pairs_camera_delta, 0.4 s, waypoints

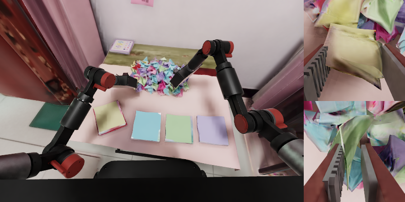R 132 -94 784, -24 33 91, 72 -57 39, 13. L -110 -83 786, 36 5 93, 93 6 -36, 39. Base. Head 0 56. Camera 673, 0 -57 -82

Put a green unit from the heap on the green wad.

R: position x=+8 y=-4 z=-21 rotation rx=-0.4 ry=+0.4 rz=+0.1 grip=-3 | L: position x=+0 y=-1 z=+0 rotation rx=+0.0 ry=-0.2 rz=-0.1 grip=+1 | base forward=+0 left=+0 turn_left=+0.0 | head pan=+0.0 tilt=-0.8
